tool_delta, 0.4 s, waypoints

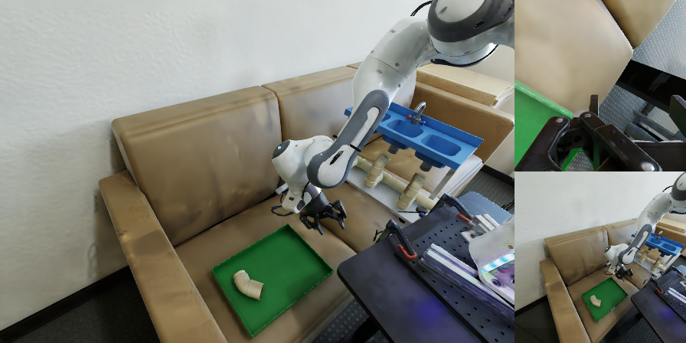R 299 673 502, 60 78 -19, 78 -62 -8, 71. Camera 820, 5 66 75, 100 -7 0

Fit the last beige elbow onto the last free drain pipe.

R418422458526507431499
